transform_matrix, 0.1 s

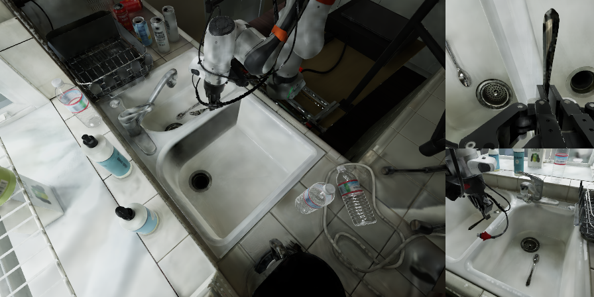R 439 -13 51, 8 -10 -99, 26 96 -7, 8. Camera 737 434 723, -28 -36 -89, -78 62 0
matrix: -0.963 0.257 0.084 0.439 0.249 0.963 -0.099 -0.013 -0.106 -0.075 -0.992 0.051; gripper: 0.008

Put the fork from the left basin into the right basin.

matrix: -0.975 0.214 0.064 0.416 0.208 0.974 -0.090 -0.053 -0.081 -0.075 -0.994 0.053; gripper: 0.000
